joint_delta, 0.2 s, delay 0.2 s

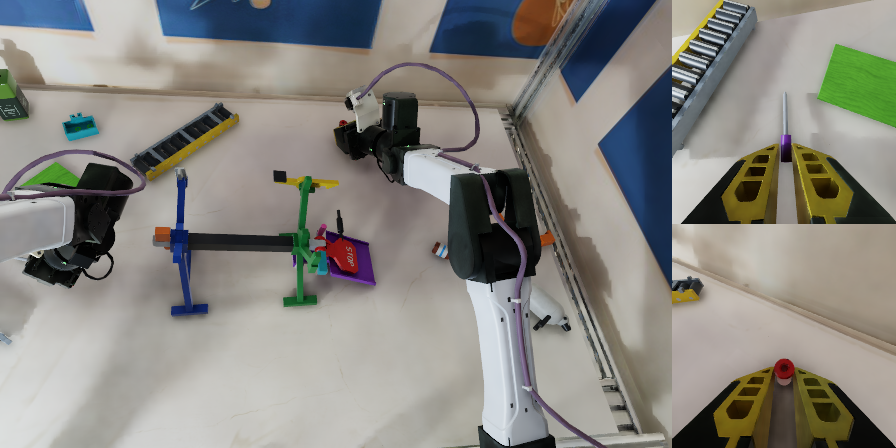R joints 9 147 109 8 -19 -11, 659 -154 23, 75 44 -49, 51 -86 1, 16. L joints -11 108 62 -38 -41 -83, 351 351 25, 19 63 -75, 96 -27 2, 10. Camera -1 -2 699, 53 -14 -84, -8 -99 12

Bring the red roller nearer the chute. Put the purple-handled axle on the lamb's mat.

R500500500500500500488 L499505501490489493490
